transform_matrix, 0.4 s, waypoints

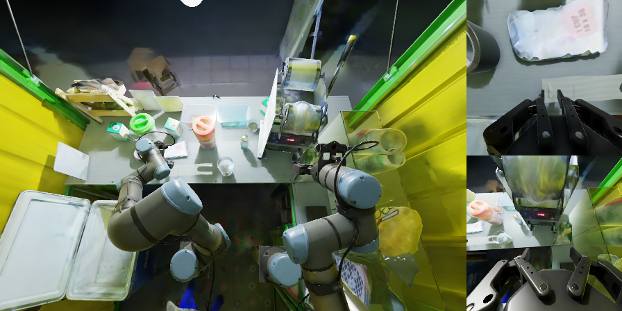R 371 -265 437, 49 -1 -87, 0 -100 1, 88. L 468 423 33, 0 0 -100, 5 -100 0, 30. Camera 118 4 1117, 38 2 -92, 5 -100 -1
right matrix: 0.870 -0.002 0.492 0.371 0.001 -1.000 -0.007 -0.265 0.492 0.007 -0.870 0.437; gripper: 0.088
left matrix: 0.999 0.050 -0.004 0.468 0.050 -0.999 0.001 0.423 -0.004 -0.001 -1.000 0.033; gripper: 0.030

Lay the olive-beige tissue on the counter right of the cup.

left matrix: 0.999 0.050 -0.003 0.467 0.050 -0.999 0.001 0.426 -0.003 -0.001 -1.000 0.095
